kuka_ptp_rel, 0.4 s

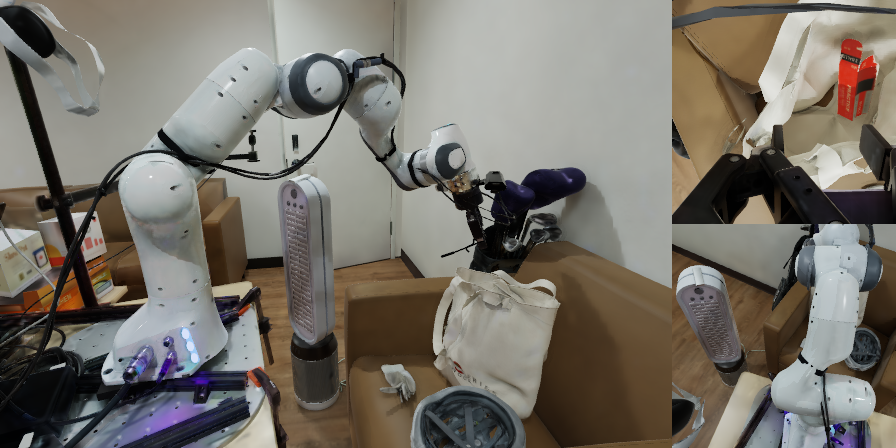R joints 9 46 -2 -83 -21 145 -116, 789 75 217, 33 -18 -93, -64 -77 -7, 58. Camera 118 -638 563, 29 91 -30, 95 -32 -4

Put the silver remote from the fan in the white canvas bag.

PTP_REL {A1 -2.68, A2 -6.98, A3 9.17, A4 -5.18, A5 1.70, A6 0.68, A7 18.12}
GRIP(56.9)
